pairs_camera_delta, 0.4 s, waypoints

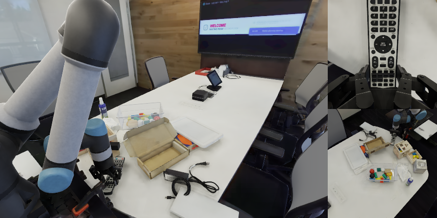R -235 317 694, 4 89 45, 100 -1 -6, 47. Camera 636, -3 -89 -45

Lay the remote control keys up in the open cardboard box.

position x=-4 y=-2 z=-24 rotation rx=+0.0 ry=+2.5 rz=+1.6 grip=-40
